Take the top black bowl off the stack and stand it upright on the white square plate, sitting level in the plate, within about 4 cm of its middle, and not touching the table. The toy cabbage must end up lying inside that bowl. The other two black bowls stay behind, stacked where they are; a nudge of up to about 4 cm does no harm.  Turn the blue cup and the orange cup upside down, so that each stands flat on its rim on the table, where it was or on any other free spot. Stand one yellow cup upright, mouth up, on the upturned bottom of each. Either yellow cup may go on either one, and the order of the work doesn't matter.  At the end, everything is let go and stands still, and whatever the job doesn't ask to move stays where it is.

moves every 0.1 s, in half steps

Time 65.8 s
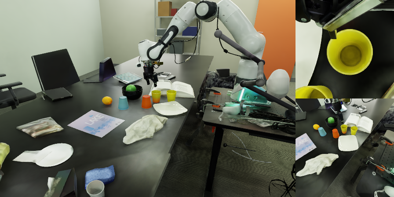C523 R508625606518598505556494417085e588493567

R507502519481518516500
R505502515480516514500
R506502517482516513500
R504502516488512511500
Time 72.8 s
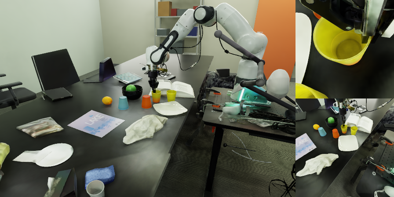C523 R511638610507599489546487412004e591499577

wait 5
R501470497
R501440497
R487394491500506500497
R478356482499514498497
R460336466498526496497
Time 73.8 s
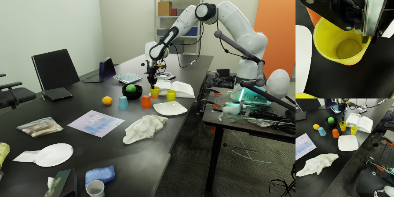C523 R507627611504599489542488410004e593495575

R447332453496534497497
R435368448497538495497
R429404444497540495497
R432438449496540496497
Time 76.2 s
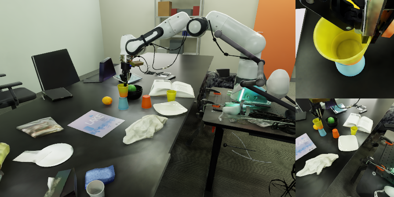C523 R458615584494599489457487410004e573515558

R493504490
R495506489
R495510489
R495506489
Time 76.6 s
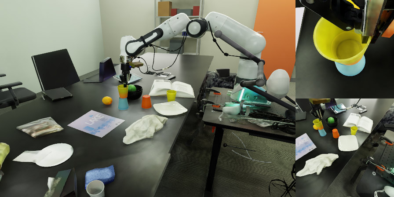C523 R458617584494599489457487411004e573517558

R495502489
R497502490
R497502490
R497502490
R497502490
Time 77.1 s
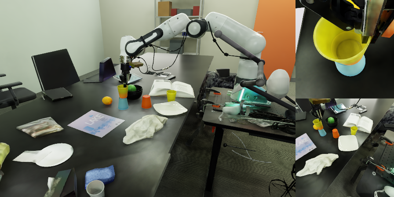C523 R458617584494599488457487411004e572517558

R497502490
R498502492
R499502494
hold
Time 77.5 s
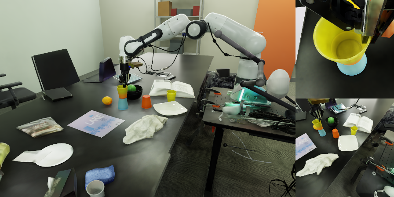C523 R457617583495599488457487411004e572519557

hold
hold
hold
hold
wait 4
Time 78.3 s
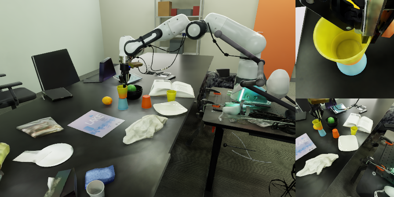C523 R457617583495599488456487411004e572519557

R503502501498500501525
R503502501498500501525
R503500501498500501523
R498494501499500503515
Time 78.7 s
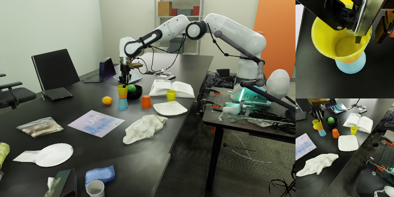C523 R458619583496599488456487411022e572520557

R496488500499500503506
R496488500
R495488498
R496488500
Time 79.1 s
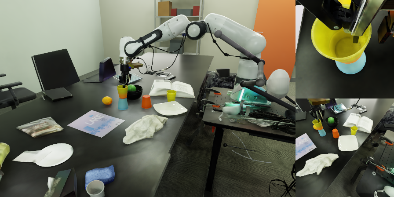C523 R458618583495599488456487411029e572520557

R497490499
R499494498
hold
R504502498
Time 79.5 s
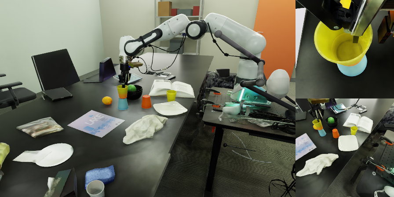C523 R457617583495599488456486411029e572519557

R507470505
R510434511
R524434535500508500500
R543446554497516499500
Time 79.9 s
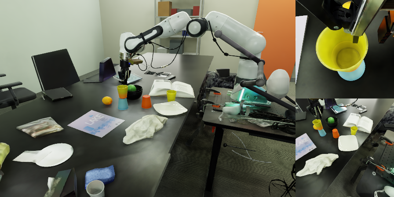C523 R457610586492599488455486412029e573515558

R559468569496524497500
R566496577496530497500
R565514579499532498500
R563524576499532498500
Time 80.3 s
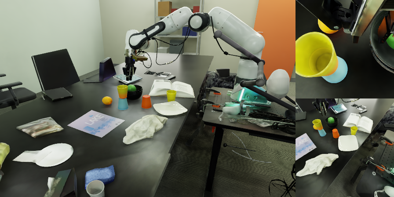C523 R465609598490599486444483419029e577508563

R547520553499526498500
R544518552500526500500
R544516556500528500500
R549516567500530500500
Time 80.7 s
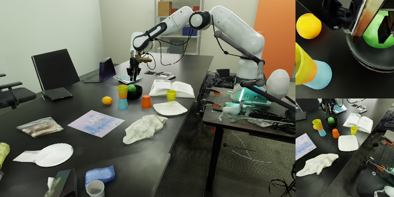C523 R471612607488598487434482427029e580506566

R542512553500524500500
R542512557500526500500
R543514559498528501500
R545516567498530501500
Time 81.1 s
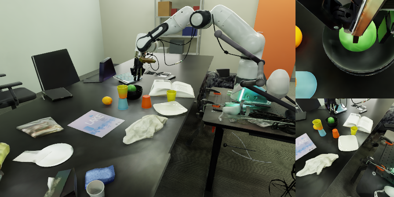C523 R478615617485598487425480437029e583504569

R539514554500524500500
R534514550500522500500
R528512542500522500500
R523510537500520500500
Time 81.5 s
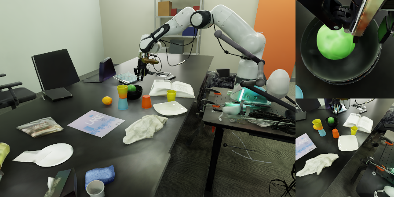C523 R483618625483598488419479445029e585504572

R521508532499518498500
R516508528499514498500
R511506521500512500500
R505510515500508500500
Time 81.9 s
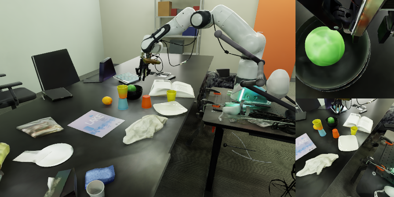C523 R486619630482598488416479451029e586504574

R503514510502506499500
R499518507502506499500
R497522508502506499500
R496524509502506499500
